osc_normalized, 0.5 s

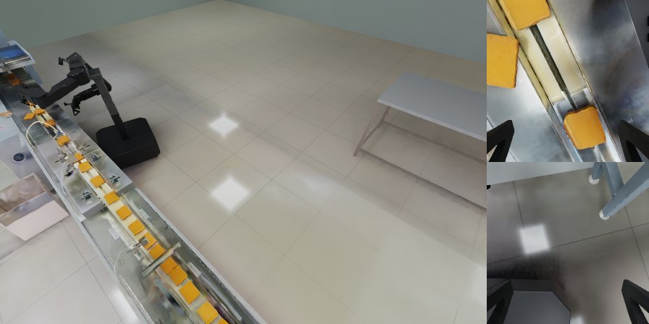R 382 -257 -192, 54 -6 -84, 6 -99 11, 99. L 535 131 182, -3 -21 -98, -99 14 0, 93. Base. Camera -154 2569 1303, -34 -60 -72, -87 50 0

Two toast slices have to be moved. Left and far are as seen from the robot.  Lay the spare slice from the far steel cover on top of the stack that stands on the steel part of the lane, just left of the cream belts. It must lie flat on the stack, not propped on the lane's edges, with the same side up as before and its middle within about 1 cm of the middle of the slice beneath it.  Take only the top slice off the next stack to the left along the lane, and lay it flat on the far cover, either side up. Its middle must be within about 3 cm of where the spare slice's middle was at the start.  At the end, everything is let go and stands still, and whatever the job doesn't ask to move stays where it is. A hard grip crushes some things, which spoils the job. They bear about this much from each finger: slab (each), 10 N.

[0.000, 0.000, 0.000, 0.000, 0.000, 0.000, -0.98, 0.317, -0.196, -0.256, 0.096, -0.001, -0.165, -0.85, 0.000, 0.000, 0.000]
